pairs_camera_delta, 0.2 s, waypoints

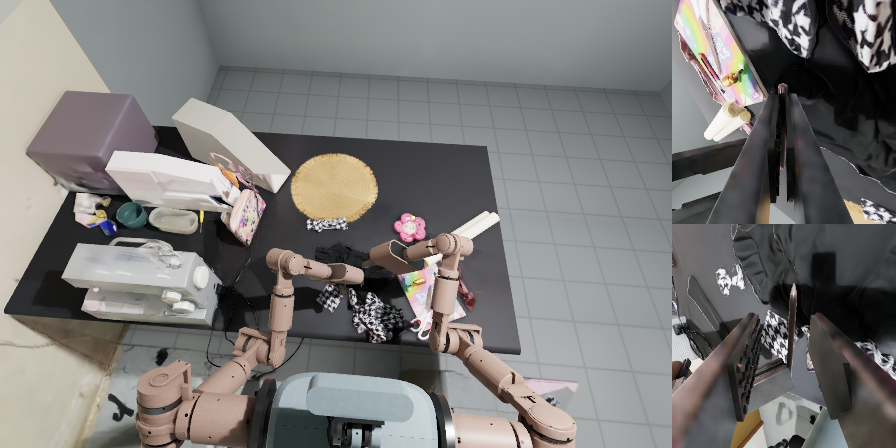R 115 150 1236, -58 29 76, 79 45 43, 29. L 83 197 1229, 61 26 75, -79 12 60, 2. Camera 1299, 1 -49 -87

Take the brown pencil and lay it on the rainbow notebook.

R: position x=-15 y=+11 z=+31 rotation rx=+0.0 ry=+0.1 rz=+0.1 grip=-1 | L: position x=-3 y=-1 z=+2 rotation rx=+0.0 ry=-0.7 rz=-0.2 grip=-2
